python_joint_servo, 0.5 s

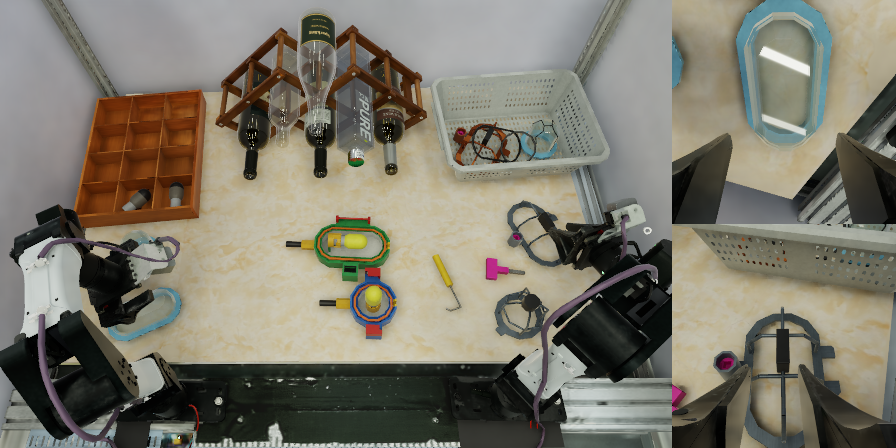R joints -52 89 28 31 -72 -24, 305 -445 97, 92 36 -17, 35 -93 -8, 34. L joints 31 72 51 -70 16 96, 171 394 89, 13 -24 -96, -90 -43 -1, 77. Camera -153 -37 957, 48 4 -87, 0 -100 -4
right.servo_j([-0.900, 1.553, 0.489, 0.546, -1.249, -0.422])
right.gripper.move(0.034)
left.servo_j([0.541, 1.253, 0.886, -1.216, 0.283, 1.670])
left.gripper.move(0.077)

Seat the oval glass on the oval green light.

right.gripper.move(0.033)
left.servo_j([0.481, 1.278, 0.758, -1.052, 0.271, 1.600])
left.gripper.move(0.078)
